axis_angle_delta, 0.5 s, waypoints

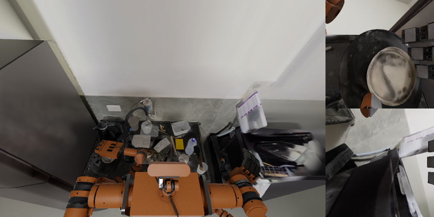R 245 -483 315, 79 -1 -61, 0 100 -3, 114, tips -129 -30 147, -227 -163 110, -204 -195 107, -176 -221 96. L 309 412 241, -18 -7 -98, -62 78 6, 67, tips -129 48 138, -173 140 118, -143 165 121, -104 177 117. Camera -120 35 1258, 68 -2 -74, 0 -100 3

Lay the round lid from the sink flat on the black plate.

right position: 0.0 0.0 0.0; thumb: 0.0 0.0 0.0; index: 0.1 0.0 0.1; middle: 0.1 0.0 0.0; ring: 0.0 0.0 0.0
left position: -0.9 1.7 -0.5; rotation: 0.46 0.16 0.87 2.2; gripper: 6.5; thumb: 0.0 0.0 0.0; index: 0.0 0.0 0.0; middle: 0.0 0.0 0.0; ring: 0.0 0.0 0.0
